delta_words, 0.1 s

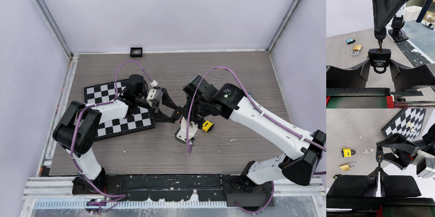R 64 712 398, -43 88 20, -84 -47 28, 5. L 24 786 420, 95 7 -32, -32 4 -95, 54. Camera 953, -2 87 49, 100 3 0

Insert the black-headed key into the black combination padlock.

R left 4 down 4 away 1 tipnear 6 cw 8 tipleft 1 close 5 L close 41
